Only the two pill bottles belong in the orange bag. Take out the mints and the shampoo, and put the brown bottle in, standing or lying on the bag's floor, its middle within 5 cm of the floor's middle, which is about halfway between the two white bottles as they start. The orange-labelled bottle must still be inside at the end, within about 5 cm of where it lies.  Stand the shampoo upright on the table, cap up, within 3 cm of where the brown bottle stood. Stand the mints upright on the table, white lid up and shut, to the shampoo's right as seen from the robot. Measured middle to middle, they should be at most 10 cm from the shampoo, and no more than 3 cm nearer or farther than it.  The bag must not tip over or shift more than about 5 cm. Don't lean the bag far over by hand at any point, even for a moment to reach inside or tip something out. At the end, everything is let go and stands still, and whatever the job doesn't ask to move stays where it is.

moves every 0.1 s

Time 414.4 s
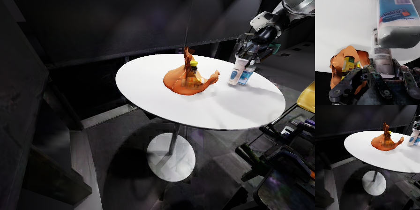C538 R600539377443573463555501416044e648423302

R501499499
R501499499
R501499499
R501499499
R500499498
R500499498
R500499498
R500499498
R500499498
hold
R500500498
R500500498
hold
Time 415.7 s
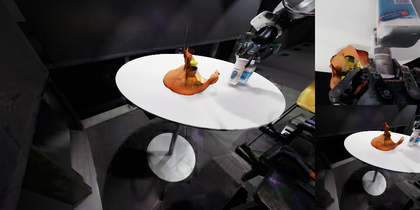C538 R600538377443574464555501416044e648423301

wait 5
R500503502
R499506502500500499490
R499507503
R499510503
R500513503
R500514504
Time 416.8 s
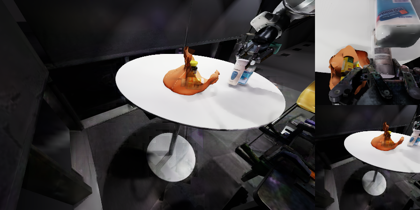C538 R600539376443574463554500416044e648423301

R500516504
R500517505
R500516505
R499514506
R499511506
